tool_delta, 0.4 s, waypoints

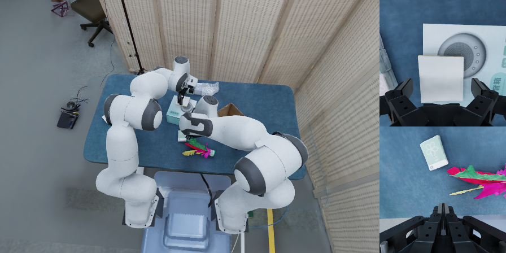R -4 1085 503, -30 95 -11, 91 25 -33, 1. L -40 1122 792, 0 100 -2, -26 -2 -96, 85. Camera 1255, 0 89 46, 100 0 0

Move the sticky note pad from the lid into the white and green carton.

R499500499500500500499 L498497525503500499500
